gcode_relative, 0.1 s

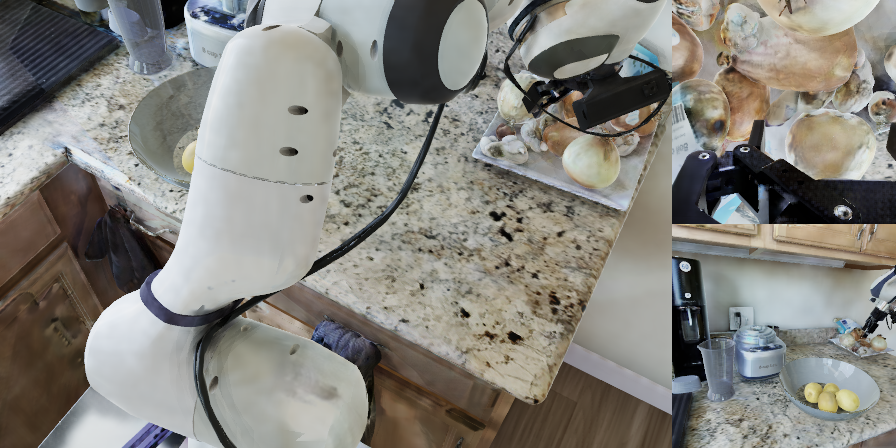R 749 -120 112, 37 15 -92, -73 66 -18, 88. Camera -168 -206 846, 54 31 -78, 49 -87 0

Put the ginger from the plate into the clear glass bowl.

G91 G1 X0.1 Y-0.6 Z-0.2 A0.0 B0.1 C-0.1 S88.0
